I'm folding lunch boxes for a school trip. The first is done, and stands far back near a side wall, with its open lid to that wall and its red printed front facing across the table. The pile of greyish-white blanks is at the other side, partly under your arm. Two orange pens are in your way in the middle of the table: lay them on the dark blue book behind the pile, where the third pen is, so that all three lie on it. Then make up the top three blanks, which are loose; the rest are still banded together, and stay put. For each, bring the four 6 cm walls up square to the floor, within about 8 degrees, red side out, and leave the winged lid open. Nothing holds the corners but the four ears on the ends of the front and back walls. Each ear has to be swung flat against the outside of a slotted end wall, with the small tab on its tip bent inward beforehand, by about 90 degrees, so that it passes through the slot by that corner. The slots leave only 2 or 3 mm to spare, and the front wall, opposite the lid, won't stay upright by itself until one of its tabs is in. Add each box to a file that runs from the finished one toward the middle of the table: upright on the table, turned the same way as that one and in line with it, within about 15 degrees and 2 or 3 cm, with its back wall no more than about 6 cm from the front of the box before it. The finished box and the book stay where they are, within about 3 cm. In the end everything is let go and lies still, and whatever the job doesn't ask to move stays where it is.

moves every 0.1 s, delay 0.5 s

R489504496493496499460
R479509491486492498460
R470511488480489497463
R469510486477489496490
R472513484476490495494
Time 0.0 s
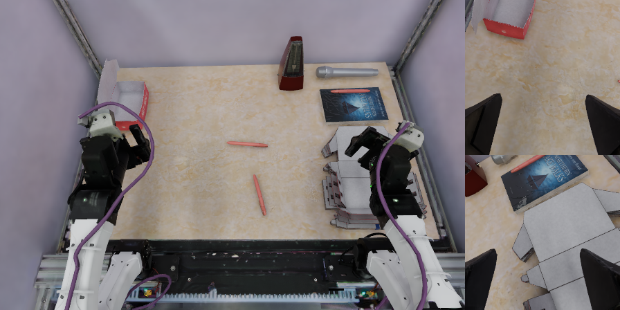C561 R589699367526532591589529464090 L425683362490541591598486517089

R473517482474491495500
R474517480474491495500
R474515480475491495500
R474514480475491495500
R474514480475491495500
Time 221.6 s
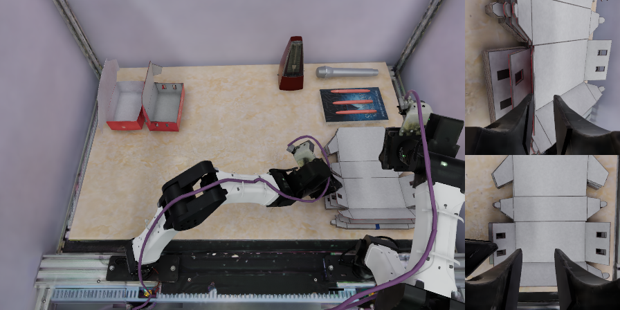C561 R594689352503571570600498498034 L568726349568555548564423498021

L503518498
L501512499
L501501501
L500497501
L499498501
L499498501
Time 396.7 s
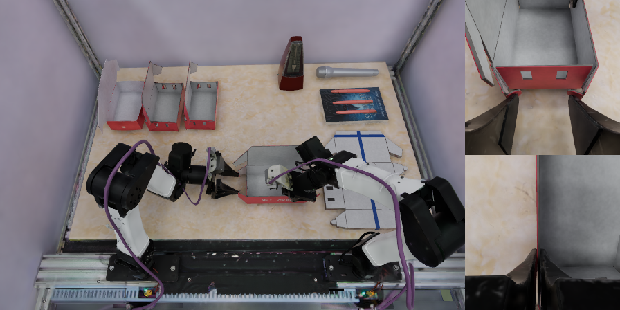C561 R536734341448586501500499600002 L495732355598522499499500400053

L500500500500500500490
hold
hold
hold
L497500500
L494500500
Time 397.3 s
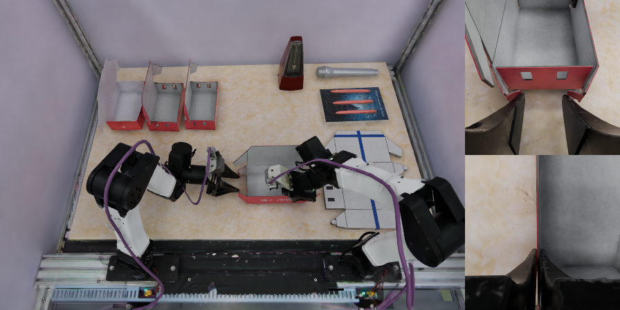C561 R536734341448585501500499600002 L495732355598522499499500400039

L491500500
L490500499
L490500499
L492499498
L494498497
L495497496
L495497497
L496497497
L498497497
L499497497
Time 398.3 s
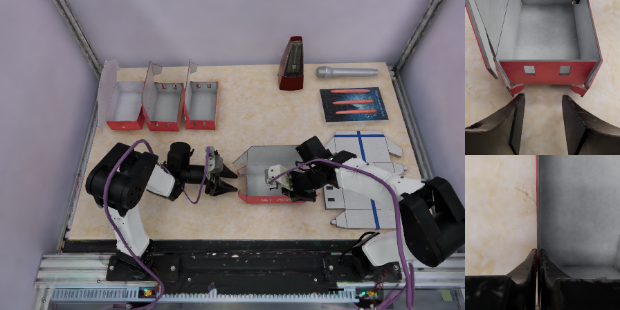C561 R536734341448585501500499600002 L494733356597522500501499400039

L499499497
L499501498
L499502498
L499502499
hold
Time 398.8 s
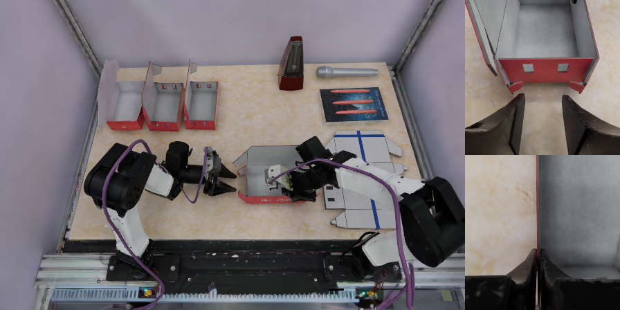C561 R536734341448585501500499600002 L493732355598522499499499400039

hold
hold
hold
L500501501500499500540
L500501501500500500540
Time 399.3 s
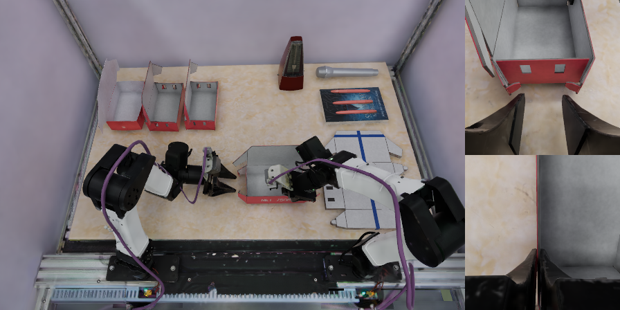C561 R536734341448585501500499600002 L493732355598521498498500400039

L500500501500500500540
L500500501500500500513
L500500501500500500508
hold
hold
hold
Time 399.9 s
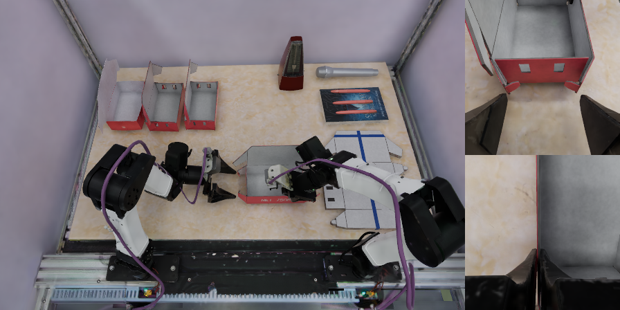C561 R536734341448585501500499600002 L493732355598521498499499400080

L502504501500498500500
L503508500500496500500
L503508500500496500500
L504511499499497500500
L506509501
L508507501500500501500
L510506500
L512504499499502501500
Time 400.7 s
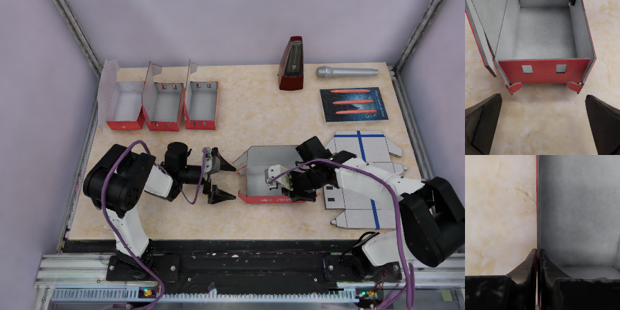C561 R536734341448585501500499600002 L493732355598521499499501400089

L513503500
L511504501
L508505501
L505505501
L505504502
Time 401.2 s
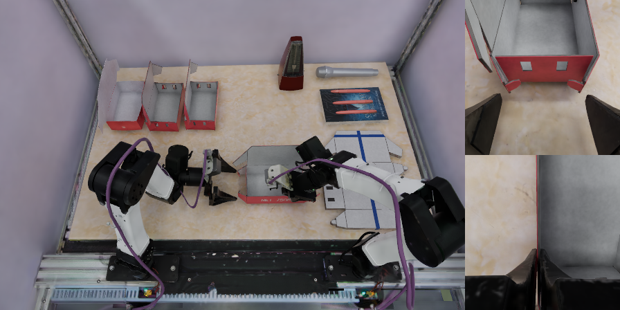C561 R536734341448585501500499600002 L493734355598521501501500400089

L505504502
L505504502
L504503502
L503502502
L501500502
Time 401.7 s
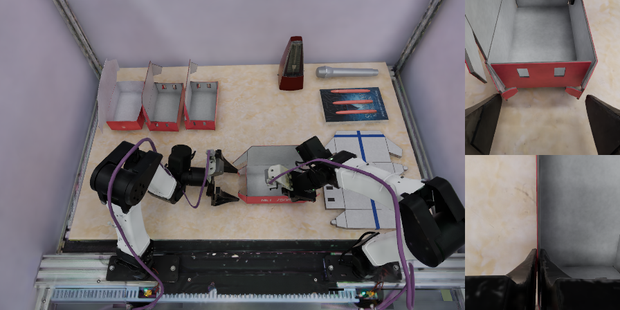C561 R536734341448585501500499600002 L495734354598521499499501400089

hold
hold
hold
L502499500501501499468
L504500500501501500468
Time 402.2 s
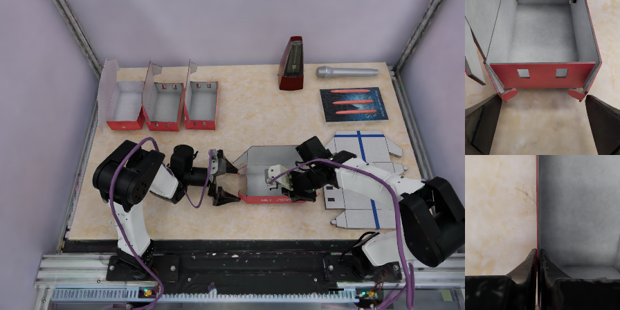C561 R536734341448585501500499600002 L496735355598522499499499400089

L506500500501501500476
L509499499501502500500
L510499498501503499500
L512498498500504499500
L510498497500504499500
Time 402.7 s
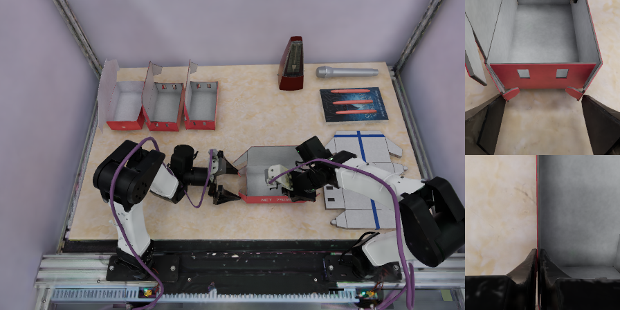C561 R536734341448585501500499600002 L497735355598522500500499400070

L510497497500504499500
R499499501 L510497496500505499500
L509497496500505499500
L507497496500504499500
R498499501 L504498495500503499500
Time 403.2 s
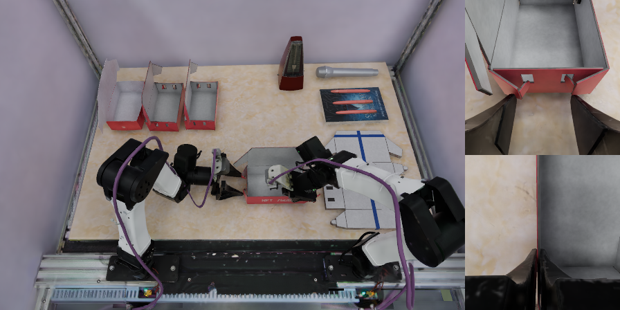C561 R536734340448586501500499600002 L499736356598522499499500400058

L503498495500503499500
L503498495500503499500
L503498495500503499500
L503498495500503499500
L503498495
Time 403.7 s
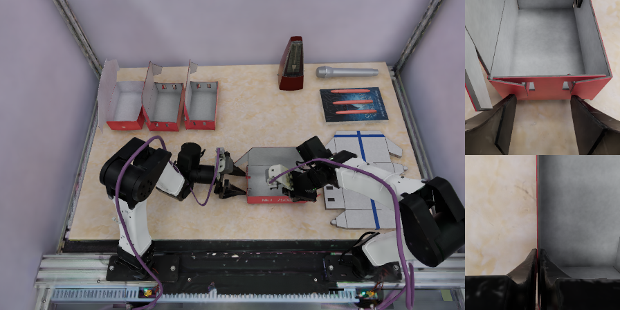C561 R536734341448586501501499600002 L501735356598522498497500400057

L502498496
L501498497
L501498497
L501498497
L501498497
L501499497
L501499497
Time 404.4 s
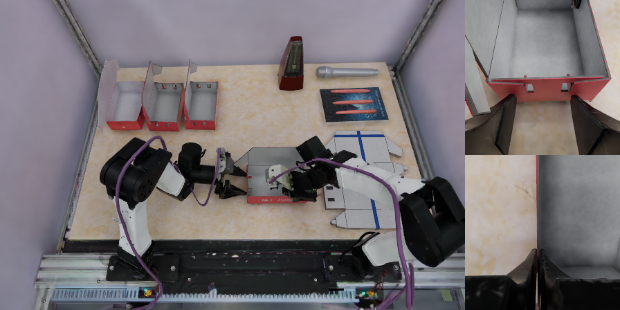C561 R536734341448586501501500600002 L502735356598522497497500400057

R499499502 L501499498
R499499502 L500499498
R499499502
hold
R499499502
R499499502501500500524 L489495499
R499499502501500500524 L477490499
R501493501501500500521 L474487490
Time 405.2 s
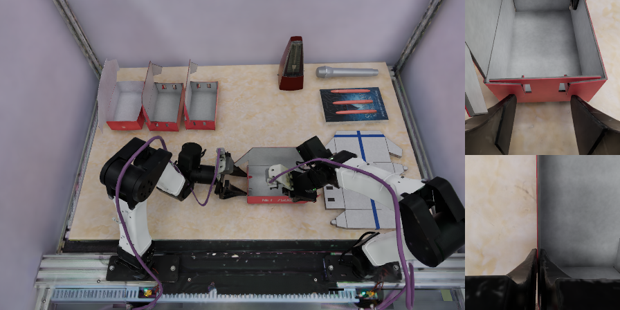C561 R536734340449586501501500600002 L502735355598521496495500400057

R508487497 L472485484501496502500
R514474495497501498500 L476489480500494503500
R520463493496502498500 L482493479499494504500
R525456491496502498500 L486495483499493504500
R524470488494502497500 L488501491498492504500
R531481483493504500500 L491495494498492505500
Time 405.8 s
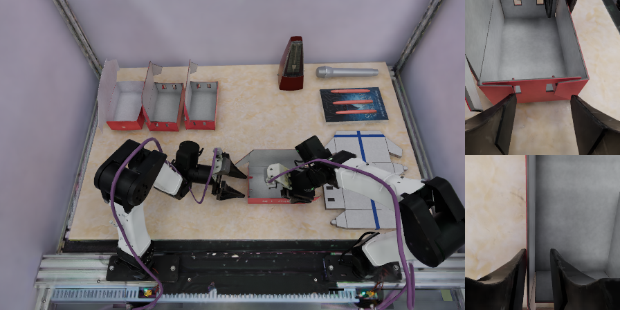C561 R534733342447584503500496600025 L500731352598518489489500401057

R537489481492506504500 L494488498497491506500
R546493483493510511500 L499485500497490509500
R546496482495511516500 L503486503498489513500
R543504478494510519500 L508498509497488519500
R538506477494508522500 L510508513497486525500
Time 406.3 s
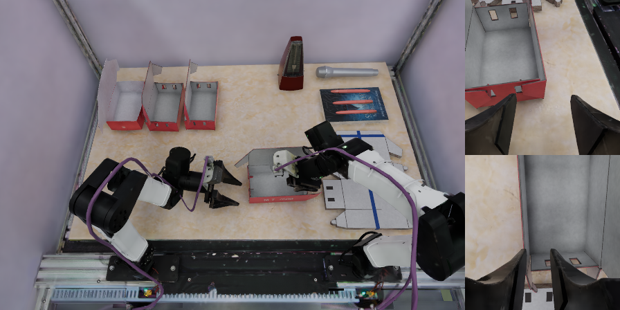C561 R537719346444582507500491600025 L496724343598517487487503401057

R533505478494507524500 L509518514497486529500
R526503478495505524500 L506523515499485531500
R514503477494502521500 L499524516500486527500
R501503476494499516500 L497527517501486528500
R492501476493498511500 L496529518501487527500
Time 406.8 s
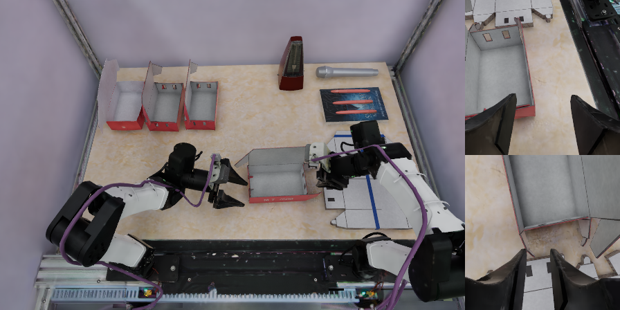C561 R554714347433572520518489598025 L501713338596522485484503401057

R489500478492498508500 L497527517502488526500
R491502479491500506500 L493522517503489521500
R493503479490501506500 L490520518504489519500
R493504479489501505500 L490518519504489518500
R493503481490501505500 L493516519505490517500
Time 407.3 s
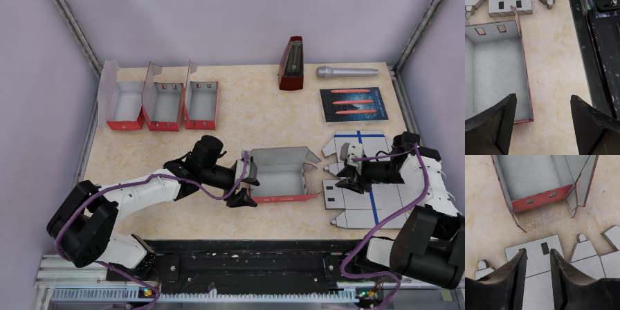C561 R566715347423557528527490596025 L510713337589543487486498401057

R495502486492501504500 L494515518505491517500
R497500491494501502500 L493515517505491517500
R499500495496501501500 L491515518504491516500
R500500498 L489514518504491513500
L486514518504491511500
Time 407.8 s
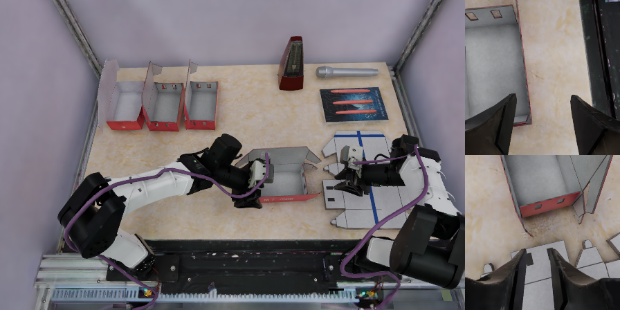C561 R564715345420555526525492596025 L513715337581558488489496401057

L485513518504492509500
L487511517505492508500
L488510518505493507500
L488509518505493506500
L489508516504493506500
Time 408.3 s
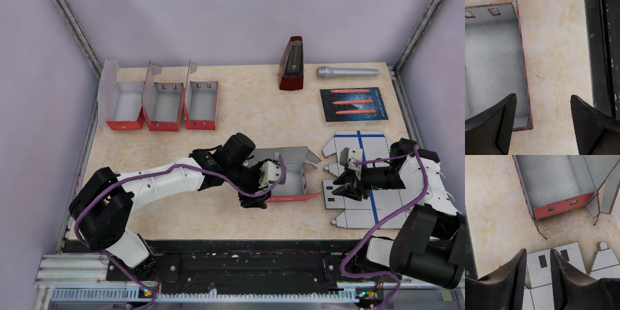C561 R563715342419554522526499597025 L516716337575566489490496401057

L492506513504495504500
L493504511503496503500
L495502508502497502500
L497501505
hold
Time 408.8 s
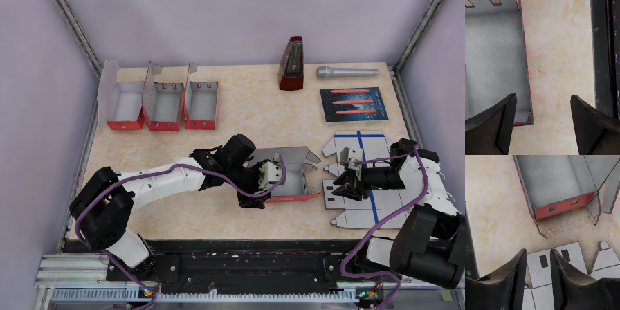C561 R563715342419554522526499596025 L514718338572569492492496400057

hold
hold
hold
hold
hold
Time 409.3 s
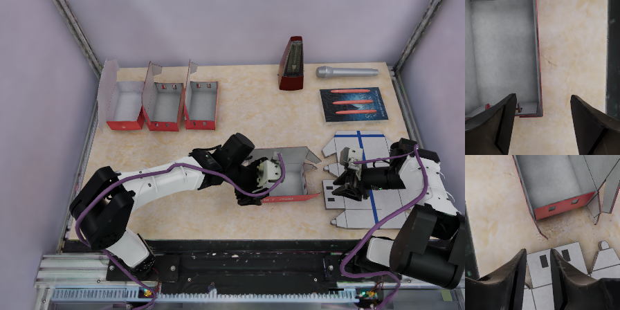C561 R563715342419554522526500596025 L512719341570572497497499400057

L503505500500500499477
L505511501500499499477
L507516501500499499483
L508520501500498499500
L505517499
L504518498
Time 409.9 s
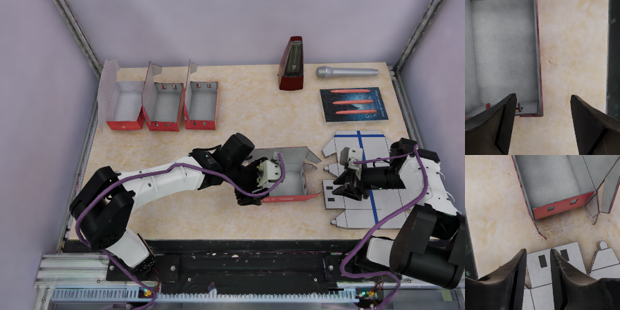C561 R563715342419554523526499596025 L512719341570572497497499400057

L504516498499497499500
L504516497499497499500
L502514496498497500500
L502513495
L503512495
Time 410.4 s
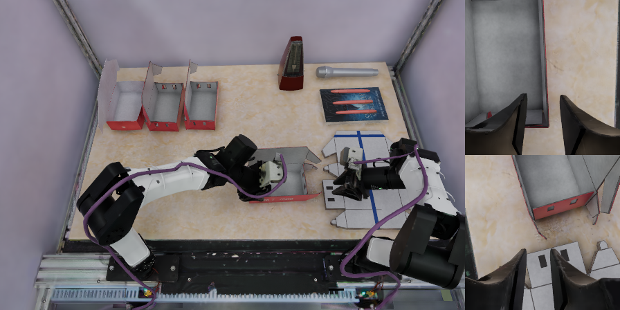C561 R563715342419554523526499596025 L514723343570571498497500400034

L503514495
L503516494
L502515493
L501511493
L500508492
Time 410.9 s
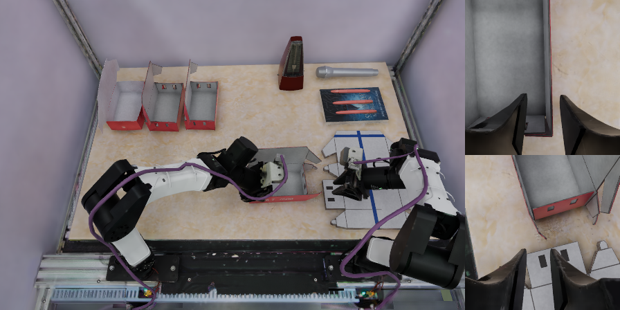C561 R563715342419554523526499596025 L515727344571571500500500400034

L500506492
L500507492
L499507492
L499506493
L500503496
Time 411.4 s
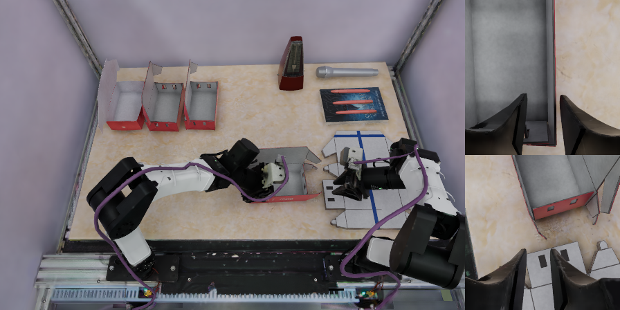C561 R563715342419554523526499596025 L516729345571571500500500400034

hold
hold
hold
hold
L499500500500499500466
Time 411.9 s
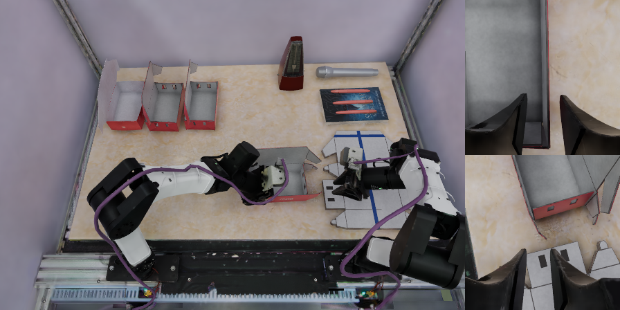C561 R563715342419554523526499596025 L516731343570571499500499400034

L499500499500499500466
L499500499500499500479
L499500498
hold
hold
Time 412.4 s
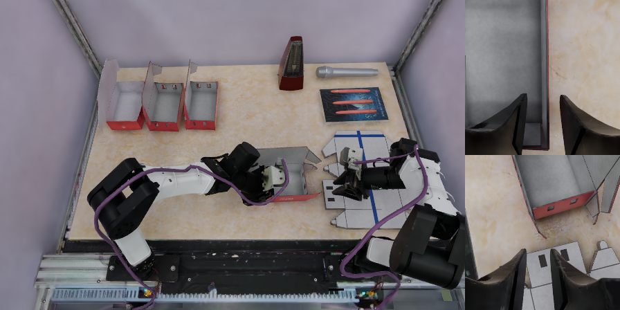C561 R563715342419554523526499596025 L516731343570571500501499400028

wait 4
R489503509501499504540 L490499502
R478507519502498508540 L482498505500502501499
R469511527503497512540 L475498507
R462514530502497517526 L471497510500503501499
R460514531502498519521 L469496511500503500499
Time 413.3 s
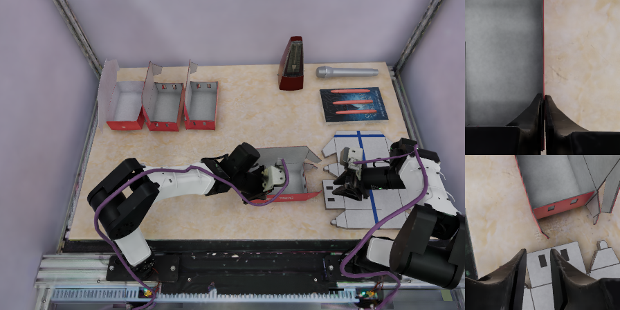C561 R563715342419554523526499596025 L516731343571571501502499400002

R460511533503498520510 L470496510501504500499
R459508534504497520500 L470496509501505499499
R459507535504497520500 L471496509501505499499
R460506533504496520500 L472495509501505499499
R460509529505495518500 L470496509501505499499
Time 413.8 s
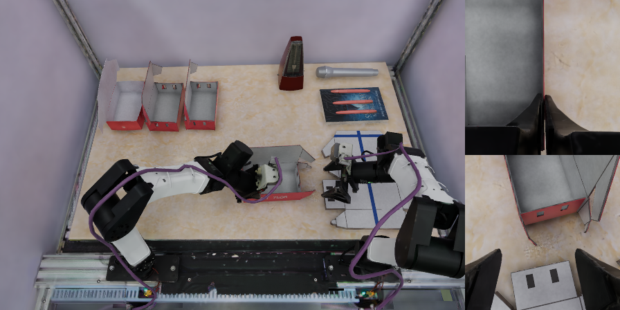C561 R556719349416549521523498597083 L511731344570572500502498400002

R460512525505493517500 L467497509501506499499
R468508517505493513500 L473497506501505498499
R473509511504493510500 L474498506500505498499
R478511507505494506500 L476498505501505498499
R480517505504494503500 L476499505500505498499
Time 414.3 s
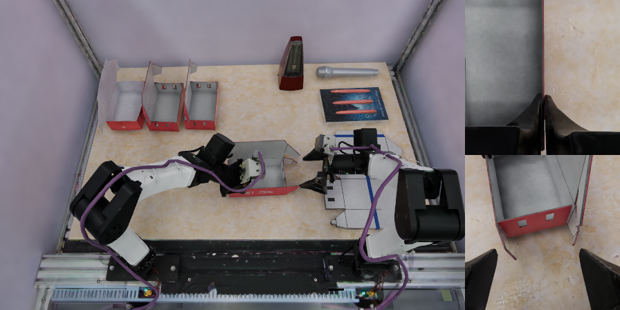C561 R543725361408534520521500598088 L500731348569572500502498400002

R485518504503496501500 L481499503500504499499
R492518502 L482499503500503499499
R497518500500501496500 L483499503
R499517497499501496500 L483499504
R498510496 L484499503
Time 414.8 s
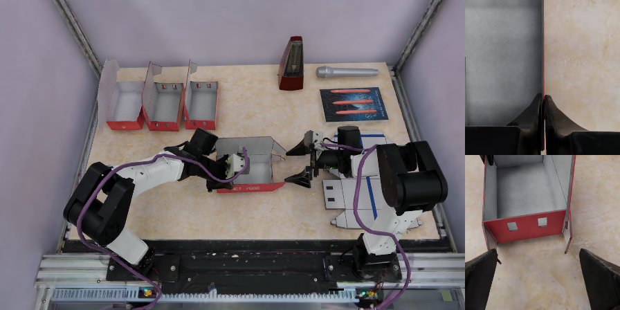C561 R532729367403520513513501599088 L490731352570572499500498400002

R497508496 L486499502
R497507496 L486499502
R497506496 L486499502
R499505497 L488499502
R500503497 L491499501
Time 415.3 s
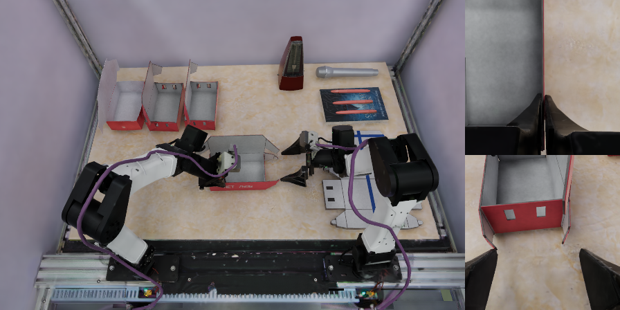C561 R530732369403519511511500599088 L485731354570571498499498400002

R500502498 L493499501
R500501498 L494499501
L494499502
L495499502
L497499501
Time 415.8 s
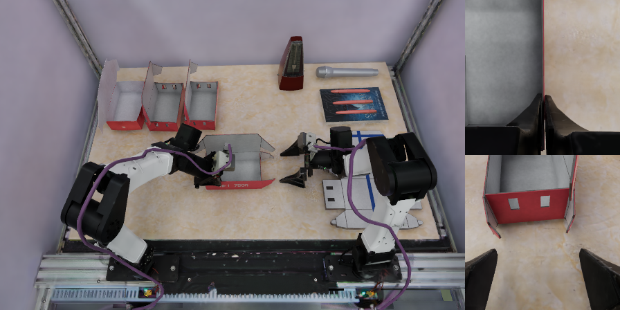C561 R529733368403521511511499599088 L482731355570571498499498400002

hold
hold
hold
hold
L501499502
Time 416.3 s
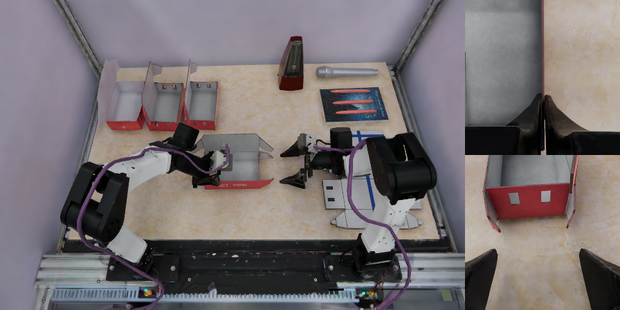C561 R529734368403521511510499599088 L481731355571570497497498400002

L501499502
L501499502
L502499503
L502499502
L501499502
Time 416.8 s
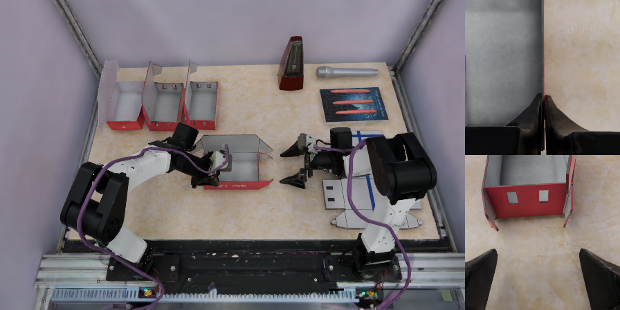C561 R529734368403520511510498599088 L480731355571571496497498400002

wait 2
R496500499
R493500498500499500500
R490500498
R490501499500499500500
R491501500499499500500
R492501501
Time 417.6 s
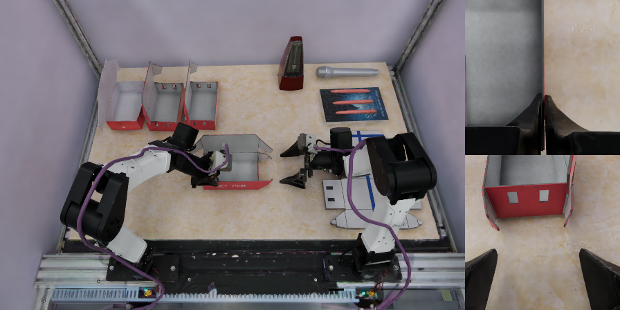C561 R529733368403520511510498599088 L480731355570571496497498400002

R493501502500499500500
R496500503
R498499504
R500498505
R500498506
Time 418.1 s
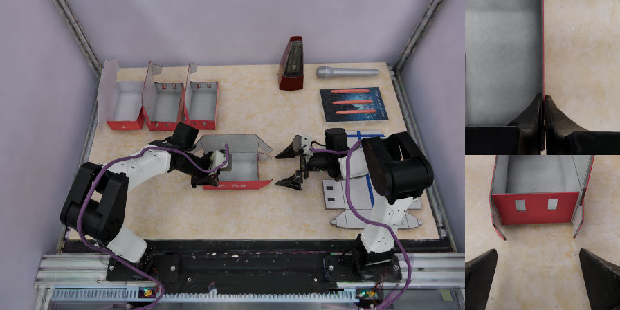C561 R526734366402520507507499600088 L480731355570571496497497400002

R500498506
R500498505
R500498505
R500498505
R500498505
R500498504
R500499502
hold
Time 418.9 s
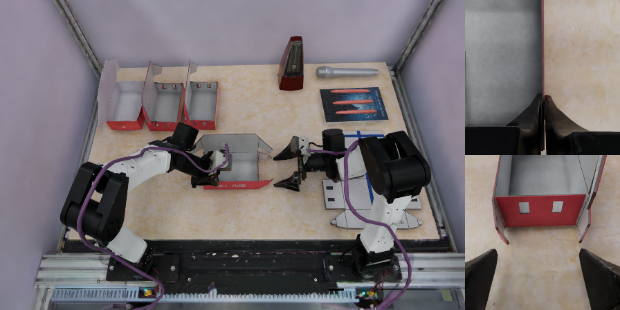C561 R524734365402520506506499600088 L480731355570571496497498400002

hold
hold
R500499501
R499499502
R497499502500499500500
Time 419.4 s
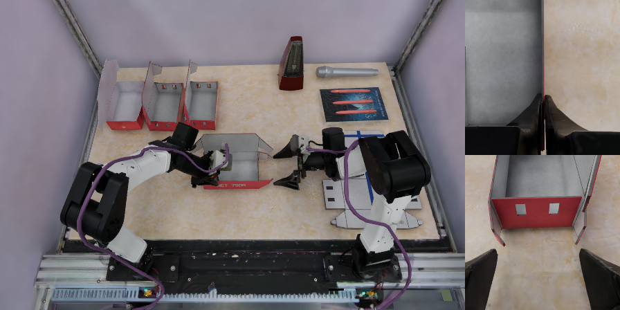C561 R524734366402520507506498600088 L480731355570571497497498400002

R496499501
R495500500499498500500
R494501498
R494501497498497500500
R494502496498497500500
R494501496498497500500
R493501496499497500500
R495501496
R496501496
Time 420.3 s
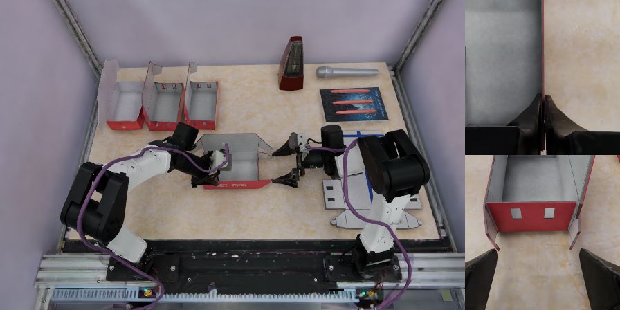C561 R523733368402520506506497600088 L480731355570571497497498400002

R497501496
R498501496
R498501496
R498501496
R498501496
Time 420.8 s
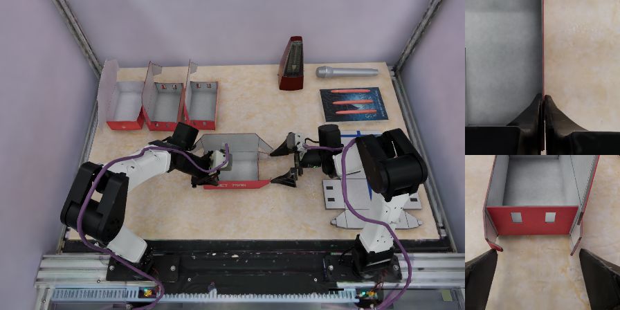C561 R522733368402520505504497600088 L480731355570571497497498400002

R499501497
R499500499
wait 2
R499499499500499500460
R499499499501499500460
R499499499500499500471
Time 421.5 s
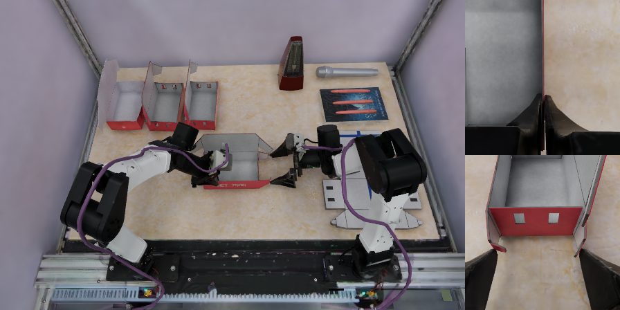C561 R521734367402520503503499600088 L480731355570571497497498400002

R499500498
R499500498
hold
hold
hold
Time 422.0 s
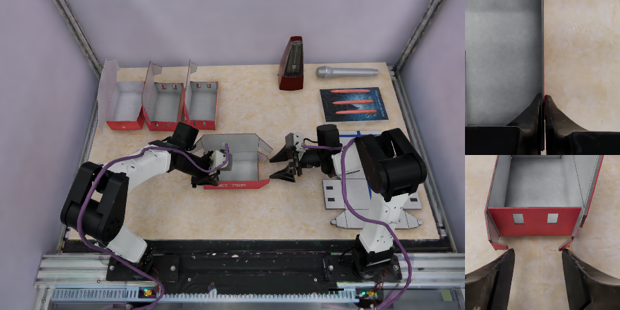C561 R521734367402520503503499600050 L480731355570571497497498400002

hold
hold
R499498499501500500506
R498498498501500500506
R497498498
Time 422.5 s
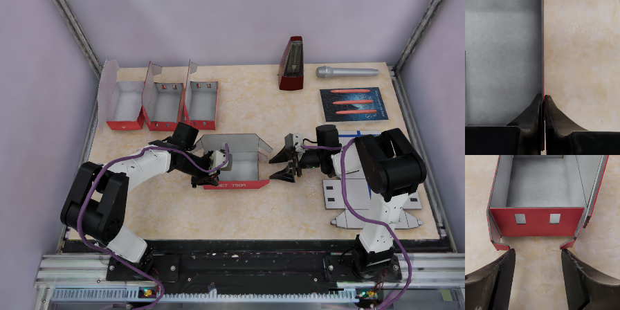C561 R521734367402521502502499600049 L480731355570571497497498400002

R496498498
R497499498
R498499499
hold
hold
hold
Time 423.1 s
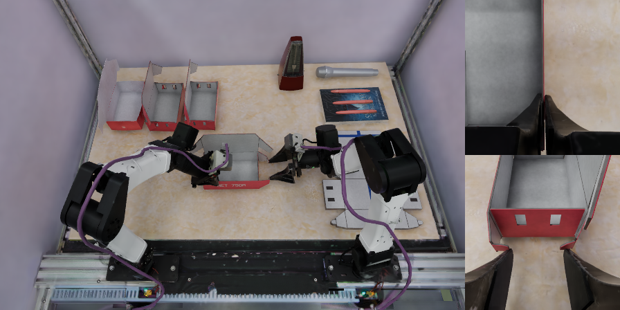C561 R520734367402520502502499600054 L480731355570571497497498400002

hold
hold
hold
hold
hold
